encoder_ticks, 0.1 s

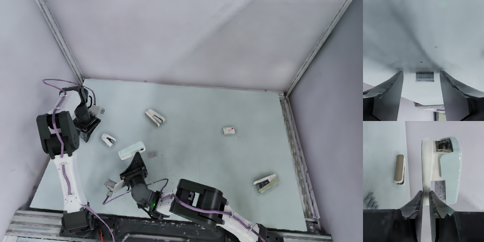R joints 76 135 66 69 45 -88, 267 161 108, 86 51 0, 1 -1 100, 9. L joints 15 141 115 -73 -7 36, 385 454 12, -16 8 -98, -35 -94 -2, 49. Camera -84 -28 938, 54 2 -84, 7 -100 2
2912,3584,2795,2828,2562,1044,9,2222,3649,3358,1221,1964,2452,49

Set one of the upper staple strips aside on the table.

2912,3582,2793,2822,2559,1045,0,2219,3649,3359,1223,1976,2451,50
